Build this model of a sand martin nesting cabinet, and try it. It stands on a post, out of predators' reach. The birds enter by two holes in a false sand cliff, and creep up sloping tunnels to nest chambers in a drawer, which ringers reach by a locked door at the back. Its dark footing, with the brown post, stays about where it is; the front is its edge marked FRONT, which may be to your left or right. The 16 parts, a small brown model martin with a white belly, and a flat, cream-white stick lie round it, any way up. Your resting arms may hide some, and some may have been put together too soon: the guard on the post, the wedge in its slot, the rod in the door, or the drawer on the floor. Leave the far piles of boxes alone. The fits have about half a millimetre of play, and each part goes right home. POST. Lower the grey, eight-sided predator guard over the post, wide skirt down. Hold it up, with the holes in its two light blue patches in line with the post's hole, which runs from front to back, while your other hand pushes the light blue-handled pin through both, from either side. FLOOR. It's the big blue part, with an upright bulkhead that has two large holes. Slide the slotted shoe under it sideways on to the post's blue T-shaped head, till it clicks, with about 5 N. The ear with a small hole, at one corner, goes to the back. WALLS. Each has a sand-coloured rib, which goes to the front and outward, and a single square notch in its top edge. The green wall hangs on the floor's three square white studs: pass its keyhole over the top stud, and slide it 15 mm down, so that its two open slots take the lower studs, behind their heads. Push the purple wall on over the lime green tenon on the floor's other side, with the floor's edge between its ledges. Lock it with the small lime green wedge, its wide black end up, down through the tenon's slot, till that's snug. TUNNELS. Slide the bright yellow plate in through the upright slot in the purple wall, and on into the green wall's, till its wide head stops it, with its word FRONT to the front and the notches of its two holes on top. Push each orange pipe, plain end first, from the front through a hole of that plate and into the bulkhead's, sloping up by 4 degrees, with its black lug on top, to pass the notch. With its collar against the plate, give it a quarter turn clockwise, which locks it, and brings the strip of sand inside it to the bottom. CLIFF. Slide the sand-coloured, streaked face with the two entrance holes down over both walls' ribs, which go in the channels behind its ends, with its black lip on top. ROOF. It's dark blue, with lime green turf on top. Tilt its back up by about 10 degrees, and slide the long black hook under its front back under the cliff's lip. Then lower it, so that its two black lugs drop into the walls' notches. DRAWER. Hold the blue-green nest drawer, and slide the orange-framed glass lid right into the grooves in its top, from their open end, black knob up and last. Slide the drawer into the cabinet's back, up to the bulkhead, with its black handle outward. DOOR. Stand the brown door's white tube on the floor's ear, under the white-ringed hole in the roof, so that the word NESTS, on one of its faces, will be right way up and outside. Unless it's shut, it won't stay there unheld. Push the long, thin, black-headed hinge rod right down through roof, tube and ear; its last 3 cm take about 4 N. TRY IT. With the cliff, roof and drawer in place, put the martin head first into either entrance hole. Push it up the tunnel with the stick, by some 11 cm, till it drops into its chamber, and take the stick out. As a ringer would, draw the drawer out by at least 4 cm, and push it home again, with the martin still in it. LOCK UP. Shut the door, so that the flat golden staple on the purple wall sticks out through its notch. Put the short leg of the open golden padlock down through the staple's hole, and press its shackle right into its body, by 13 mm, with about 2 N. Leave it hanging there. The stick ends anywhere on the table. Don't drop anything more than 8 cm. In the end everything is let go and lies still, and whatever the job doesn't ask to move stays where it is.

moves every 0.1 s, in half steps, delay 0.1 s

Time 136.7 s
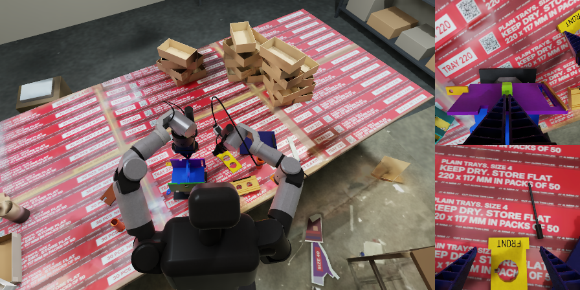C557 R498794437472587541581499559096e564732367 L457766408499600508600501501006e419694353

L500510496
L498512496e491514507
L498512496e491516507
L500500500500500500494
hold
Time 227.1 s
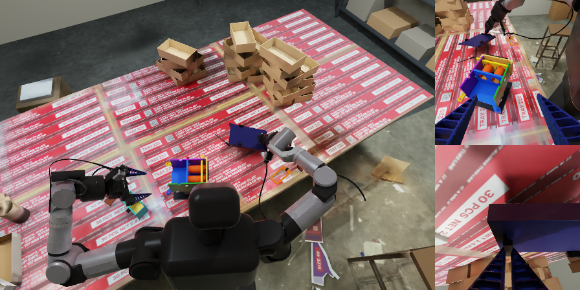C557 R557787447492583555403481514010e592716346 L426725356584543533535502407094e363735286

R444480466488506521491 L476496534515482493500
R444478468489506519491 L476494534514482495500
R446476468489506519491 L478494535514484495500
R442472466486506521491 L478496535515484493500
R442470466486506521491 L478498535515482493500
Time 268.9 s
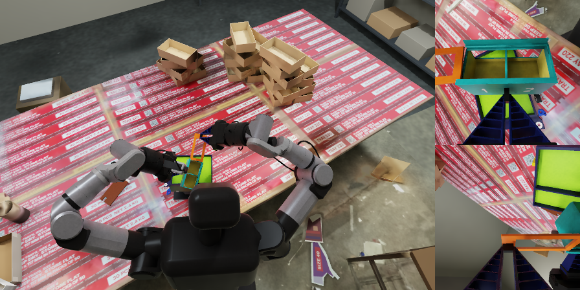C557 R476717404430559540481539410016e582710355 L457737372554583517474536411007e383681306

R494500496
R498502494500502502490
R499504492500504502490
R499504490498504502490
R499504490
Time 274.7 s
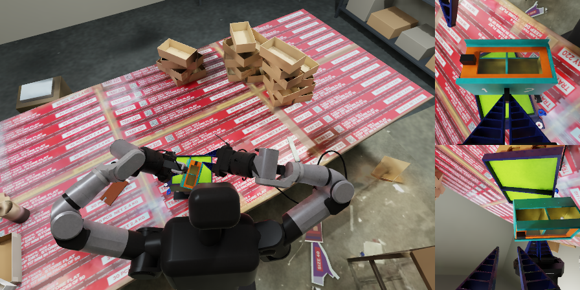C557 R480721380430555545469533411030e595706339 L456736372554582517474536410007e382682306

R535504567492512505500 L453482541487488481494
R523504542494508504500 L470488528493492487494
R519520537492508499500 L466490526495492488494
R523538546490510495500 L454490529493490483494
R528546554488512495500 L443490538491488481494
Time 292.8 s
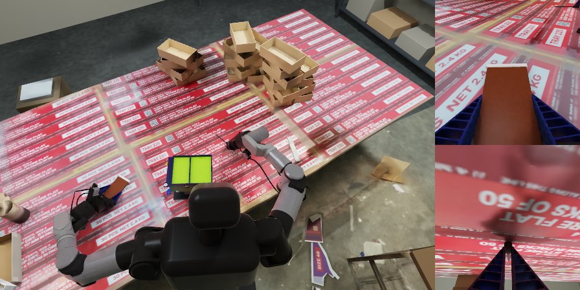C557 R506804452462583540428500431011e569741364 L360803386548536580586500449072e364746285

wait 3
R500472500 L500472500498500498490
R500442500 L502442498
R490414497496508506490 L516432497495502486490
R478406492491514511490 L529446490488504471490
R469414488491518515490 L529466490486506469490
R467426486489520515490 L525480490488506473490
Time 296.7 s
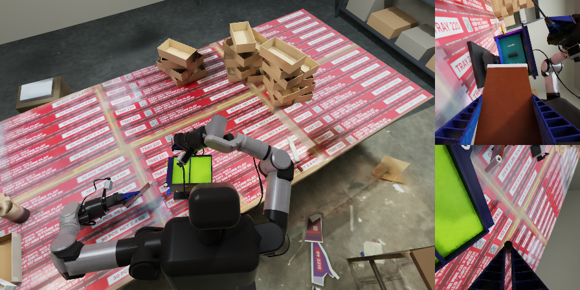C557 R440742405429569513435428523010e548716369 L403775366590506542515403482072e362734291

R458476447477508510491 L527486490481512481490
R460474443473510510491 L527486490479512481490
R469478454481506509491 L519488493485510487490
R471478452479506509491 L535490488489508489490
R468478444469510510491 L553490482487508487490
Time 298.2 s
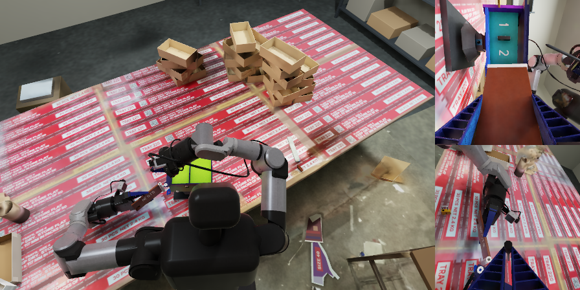C557 R426730372419558490465466587010e542711369 L416771362595496531495400503072e362737292

R523482490468518498491
R526482494470518498491
R526484496472518498491
R518488497482512499491
R512500499490506499491
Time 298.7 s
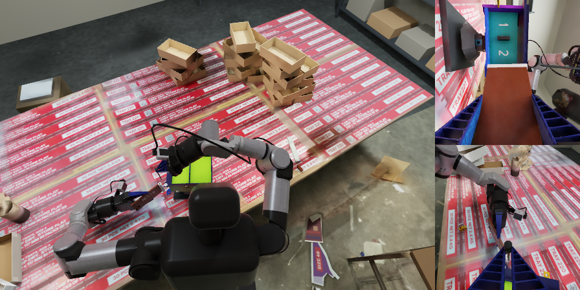C557 R431727370419557488480492598010e546710368 L416771362595496531495400503072e362737292

R510508499494504500491
R508510501494504500491
R506508500496504500491
R506506500496504500491
R506504500496504500491
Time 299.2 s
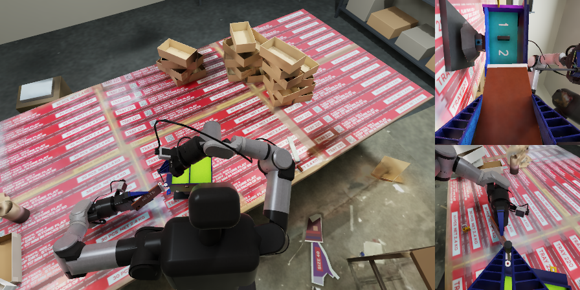C557 R433729369419557487483498599010e548711368 L416771362595496531495400503072e362737292

R506506502496504500490
R504504502
Le500508494
R502498502 Le500508494
R502496502
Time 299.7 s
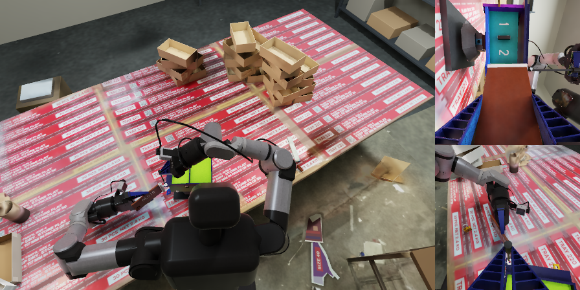C557 R434731369419557487485500599011e549711368 L416771362595496531495400503072e362738292

hold
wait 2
L504500502500500498490
L508504501
L510504501498498498490
L510502499
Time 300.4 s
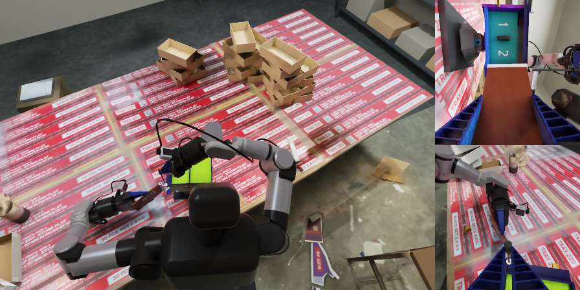C557 R434731369419557488485500599011e549711368 L417771362595495531494400503072e362739291

L508500497
L508500497
L506502498
L504504498
L504502498
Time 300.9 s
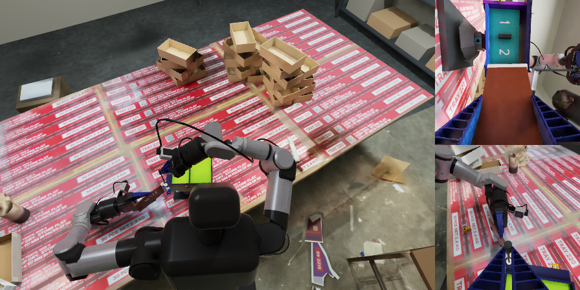C557 R434730369419557488485500599011e549711368 L419772361595495532493400503072e362738291

L506502498502502502490
L508500499502502504490
L508498499502500506490
L506498496
L506498496500500504490
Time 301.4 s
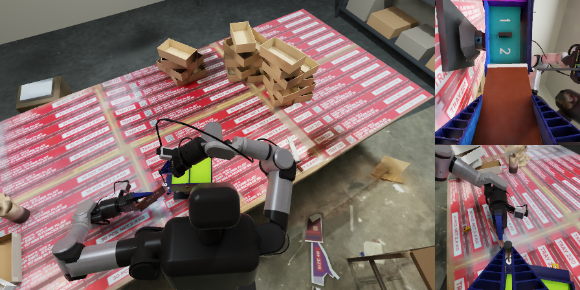C557 R434730369419557488485500599011e549711368 L420772361595497531496400502072e362736290

L506498498
L504498498502500502490
L504498498
L504498500502500502490
L504498500
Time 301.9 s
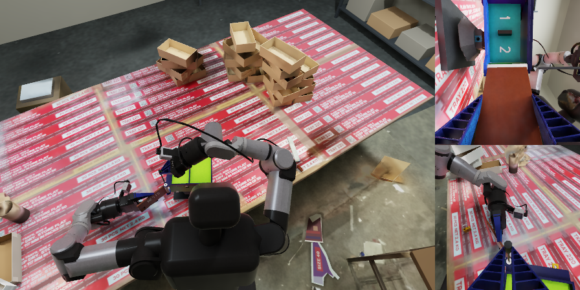C557 R434730369419557488485500599011e549711368 L422771360595499531498400502072e362734290

L504498500500500504490
hold
Le500506494
Le501510492
hold
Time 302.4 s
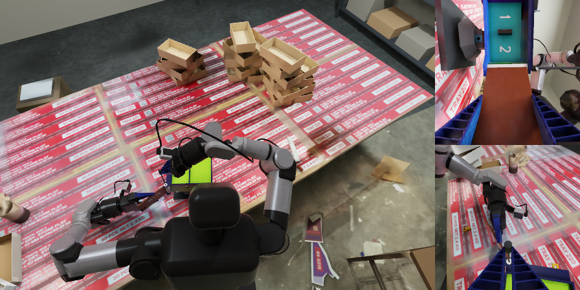C557 R434730369419557488485500599011e549711368 L422771360595501531500400502072e362733289

hold
hold
R498508502 L498502498
R498514502498500500490 L498502498502500500490
R498520502
R496520500498500498490
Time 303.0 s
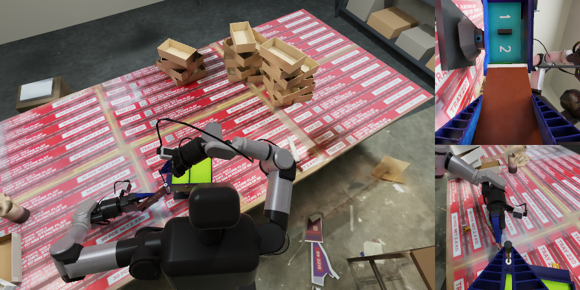C557 R434732370418556488486501599011e550712368 L422771360595500531500400501072e362734289

R496518498
R498518498
R498518498
R500518498
R500516498
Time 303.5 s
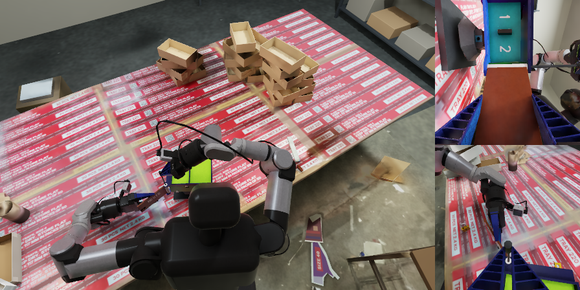C557 R433735370419557488486501599011e550713369 L422771360595500531500400501072e362734289

R500516500
R500518500
R500522500
R500522500
R500522500
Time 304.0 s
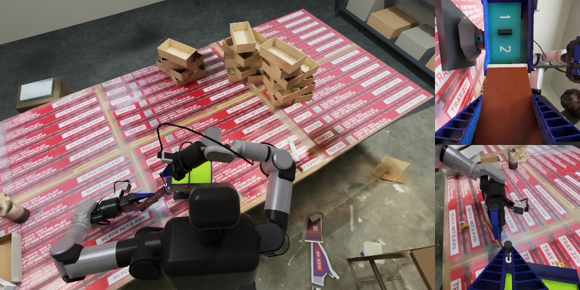C557 R433739370419557487485501599011e550715369 L422771360595500531500400501072e362734289

R500520500
R500520500
R500520500
R500522500
R500522500
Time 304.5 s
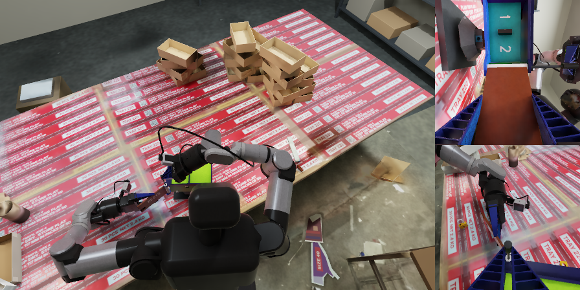C557 R433744370419557487485501599011e551718369 L422771360595500531500400501072e362734289

R502520500
R502520500
R500522500
R500522500
R500522500
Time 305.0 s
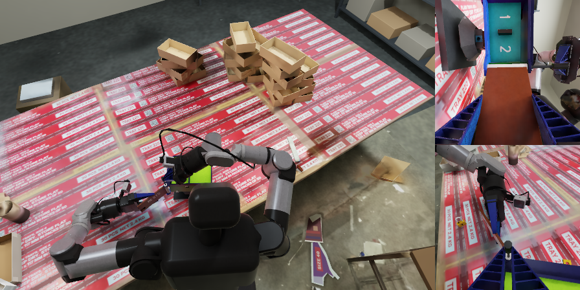C557 R433748370419557487486501599011e552720370 L422771360595501531500400501072e362734289

R500522500
R500520500
R502522500
R502524500
R502524498e504500500 Le500510496
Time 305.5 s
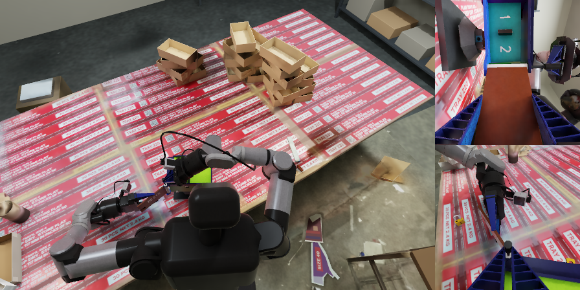C557 R433752370419557487486501599011e552722370 L422771360595501531500400501072e362734289

R502524500e502500500 Le500510496
R502522500
R502520500
R502522500
R502522500
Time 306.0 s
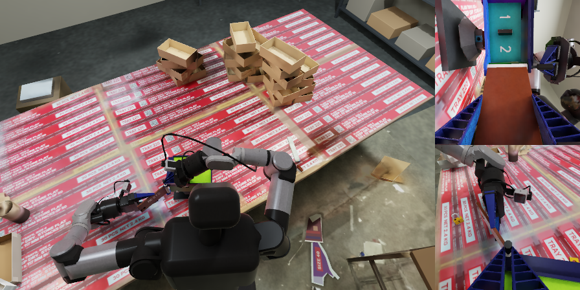C557 R433755370418556487486501599011e553723370 L422771360595501531500400501072e362735288

R502518500
R502518500
R504520500
R504520500
R504518500
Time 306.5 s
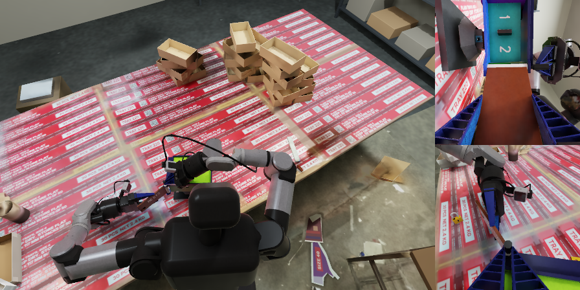C557 R433757370418556487486501599011e554724370 L422771360595500531500400501072e362735288

R504516500
R504516500
R504516500
R504516500
R502512500
R502508500
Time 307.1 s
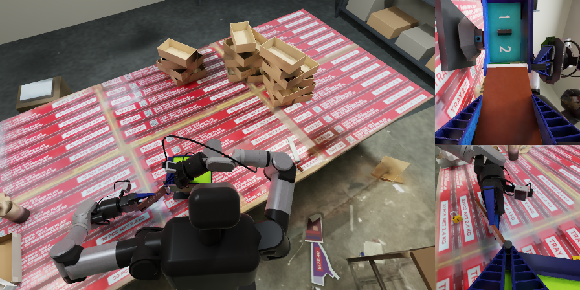C557 R433758370418556487485501599010e554724370 L422771360595500531500400500072e362735288

R502508500
R502506500
R502504500
R502504500
R502506500
R502508500
R502508500
R502508500
R502508500
R502508500
R502508500
R502508500
R502508500
R502508500
R502508500500500498519 L500500500500500500517
R502508500500500498519 L500500500500500500517
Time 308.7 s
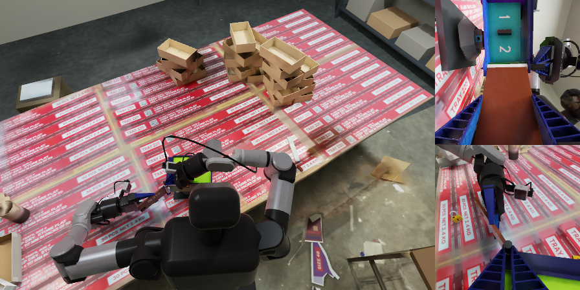C557 R433759370419557487485501599012e554724370 L422771360595500531500400500072e362735288

R502504500500500498514 L500500500500500500514
R498496500
R498496500
R498496498
R498496498
R508482501 L482500503
R518466501 L463500507
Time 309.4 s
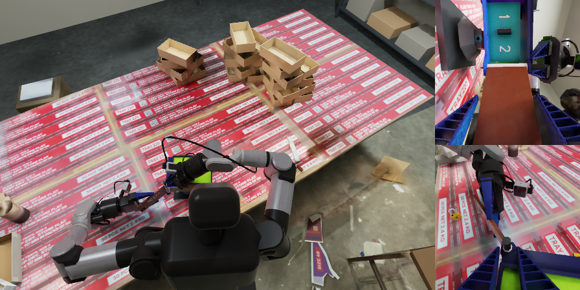C557 R434760370419558487486502599028e554724370 L422771360595500531500400500087e362735288

R530448508 L449496512504500504500
R537442511504500502500 L441490514510500507500
R527454510 L455490511508500507500
R530470524514496503500 L477482508513500511500
R543476541524492504500 L489472507521502516500
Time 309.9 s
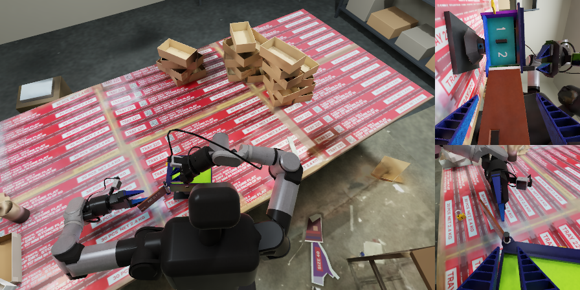C557 R441749372419557488485498599028e560720368 L410769362595502530504400495087e362736291

R543480545522496504500 L495470508519502513500
R541484545524496504500 L496470506519502513460
R547484547528492504500 L496466506525502516460
R541486541522494504500 L497470508521500514460
R543486539522496502500 L499472508519502513473
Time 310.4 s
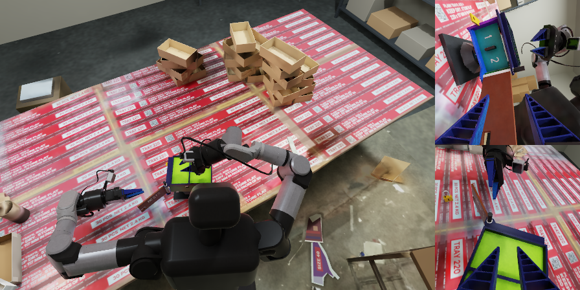C557 R453744384418557496478474594028e569720364 L409760365595509531518405473042e362728291

R551488544526494502500 L499470510523504516486
R546490537522494502500 L499474510521502514495
R548492535522494502500 L503478512521504514500
R555492538526492500500 L507480517523506514500
R552494534522496500500 L507480517521506512500
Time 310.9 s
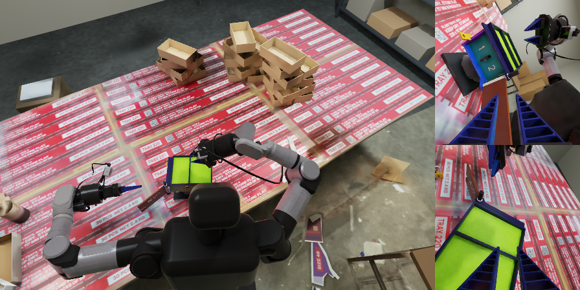C557 R464742393417556503472455585028e576722361 L409754367594515530527414457028e362725290

R552496530522496500500e536498474 L509484517521506514500
R560498530526492498500 L511484521523506516500
R556500528522494500500 L511484519521506514500
R558504526520494499500 L511490519519506511500e503478518
R564506525522494498500 L513492521521508514500e502474522
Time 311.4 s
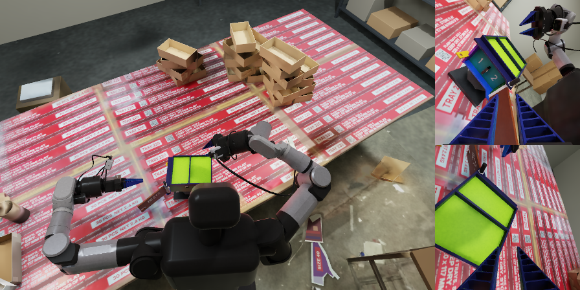C557 R478742400418556510466438571028e586723354 L411750372594520529534428439028e362723293

R565506523522496496500 L513496519519508513500
R563512518522494496500 L513500519519508513500
R565518515522492496500 L515506519519508515500
R567520515520492495500 L517508519517508515500
R567522513521492493500 L519508515517510513500
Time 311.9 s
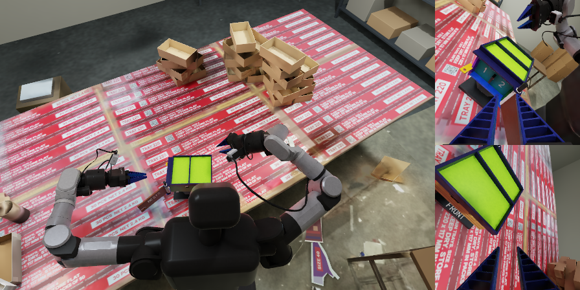C557 R495745405419557516459426553028e594725345 L415750377593527526537445425028e363717298

R569526513521494493500 L517508515517512513500
R567528511521494493500 L517510515515510515500
R544518507512496497500 L507510511507504511500
R542520505512496497500 L512508507509508509500
R556528506519492493500 L515514509513512513500
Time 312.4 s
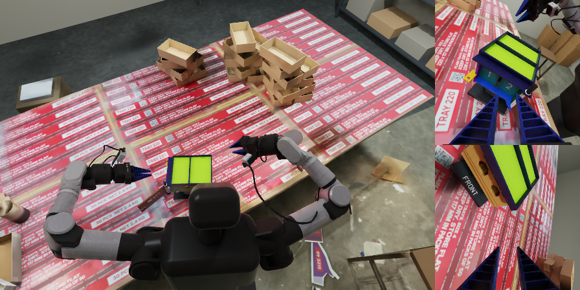C557 R511752408421558520451420535028e601726336 L419752381591534522535462414028e366707305

R566538505519492491500 L515518511513510517500
R544524505510496495500 L509512509507506511500
R542524505510496495500 L514510505507510509500
R552530504519492491500e514490469 L516516507509514513500
R564542504519494491500e515488463 L517518509511514515500
